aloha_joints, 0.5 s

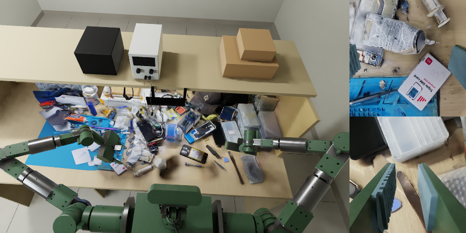R joints 38 59 -42 -119 79 57 97, 437 -352 100, 46 -7 -88, -17 -98 -1, 21. L joints -34 30 32 -129 -118 56 37, 353 298 98, -3 -46 -89, -100 5 1, 86. Camera -108 11 1195, 56 0 -83, 4 -100 3
[-0.587, 0.516, 0.556, -2.254, -2.064, 0.972, 0.639, 1.00, 0.656, 1.036, -0.740, -2.068, 1.377, 1.003, 1.701, 0.25]

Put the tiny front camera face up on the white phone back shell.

[-0.553, 0.536, 0.532, -2.246, -2.079, 0.956, 0.671, 1.00, 0.656, 1.036, -0.740, -2.068, 1.377, 1.003, 1.701, 0.23]
